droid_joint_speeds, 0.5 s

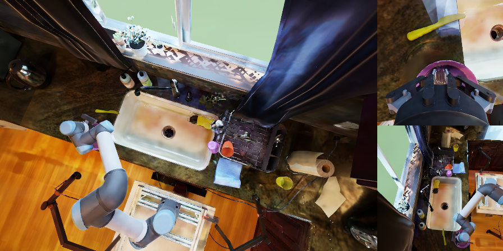R joints -129 -50 80 -124 -97 60, 373 632 25, 13 -3 -99, -16 -99 0, 23. Camera 396 -20 1271, 15 5 -99, 30 -95 0

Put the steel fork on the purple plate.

[0.00, -0.01, 0.00, 0.01, 0.00, 0.00, 0.50]
